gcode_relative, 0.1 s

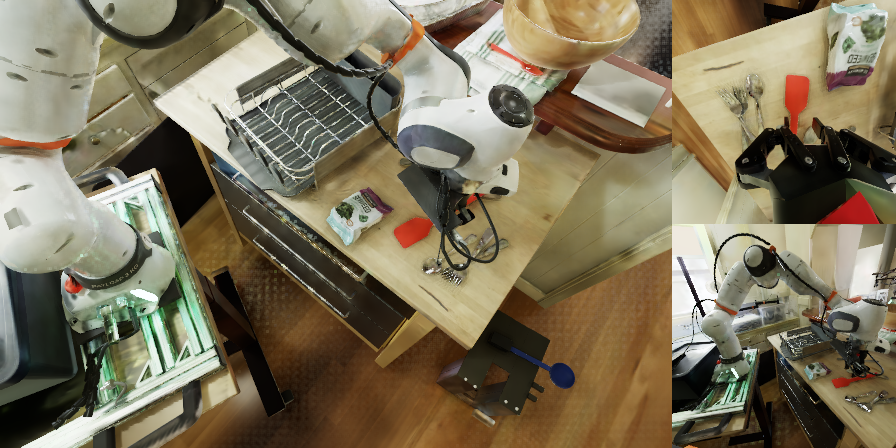R 615 -180 82, 0 10 -100, -5 99 10, 44. Camera 242 -420 777, 22 40 -89, 88 -47 0

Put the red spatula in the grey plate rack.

G91 G1 X3.2 Y1.4 Z-6.5 A-0.6 B-0.2 C0.0 S43.9
